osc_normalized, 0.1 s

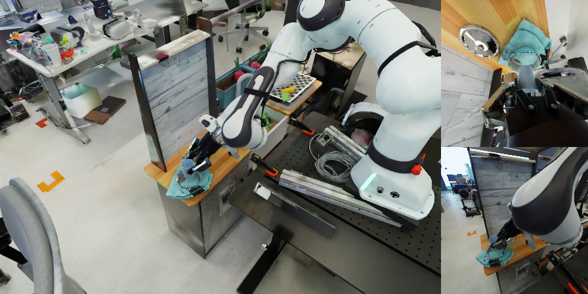R 545 277 100, 34 59 -73, -86 50 0, 47. Camera -13 716 898, 48 -53 -70, -74 -67 0

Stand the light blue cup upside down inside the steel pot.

[-0.006, -0.003, -0.032, 0.000, 0.000, 0.000, 0.83]
